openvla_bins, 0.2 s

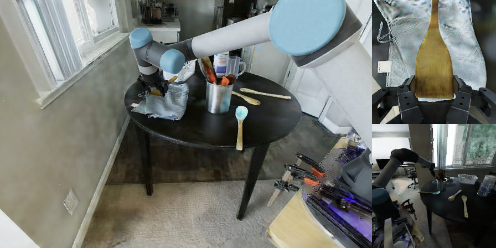R -141 -145 851, 4 50 86, 96 22 -17, 57. Camera 486, 2 -82 -57

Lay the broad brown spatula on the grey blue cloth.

129 132 132 131 128 124 52
